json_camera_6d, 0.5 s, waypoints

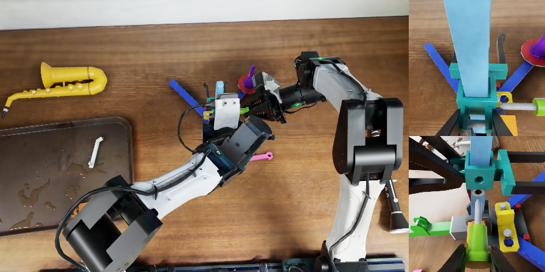R 113 -64 874, -90 26 34, -5 -86 51, 20. L 38 -48 837, -11 -57 81, 99 -8 8, 22. Camera 890, 0 -36 -93
{"right": {"position": [0.113, -0.064, 0.874], "rotation": [-0.429, -0.444, -0.787, -0.053, -0.857, 0.512], "gripper": 0.020}, "left": {"position": [0.038, -0.048, 0.837], "rotation": [-0.018, -0.819, -0.574, 0.994, -0.078, 0.081], "gripper": 0.022}}

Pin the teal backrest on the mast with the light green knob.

{"right": {"position": [0.113, -0.064, 0.873], "rotation": [-0.429, -0.444, -0.787, -0.053, -0.857, 0.512], "gripper": 0.007}, "left": {"position": [0.037, -0.039, 0.849], "rotation": [-0.013, -0.820, -0.572, 0.993, -0.076, 0.086], "gripper": 0.011}}
